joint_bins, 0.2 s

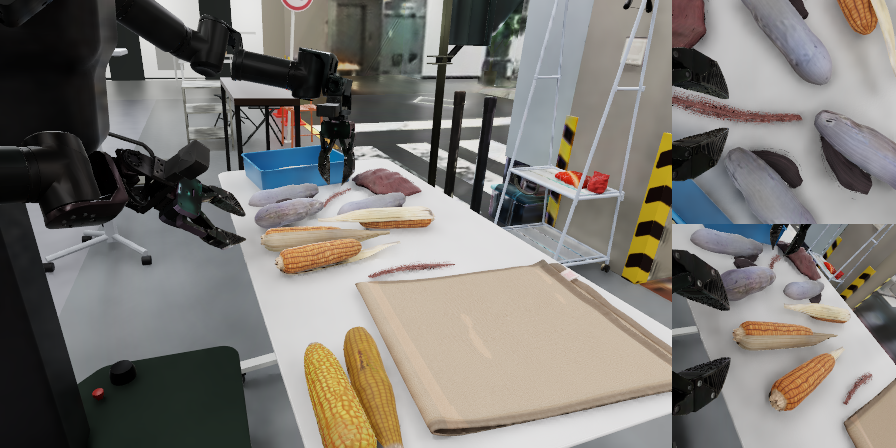R joints 46 -21 28 -134 -42 8 -27, 244 -41 67, 75 30 -59, -11 -82 -56, 57. L joints -58 34 -58 -53 -23 -21 -81, 523 255 45, -8 -14 -99, -84 54 -1, 36. Camera 189 -874 426, 26 88 -40, 96 -28 0

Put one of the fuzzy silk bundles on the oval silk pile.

128 128 128 128 128 128 128 150 129 125 126 134 126 126 132 92
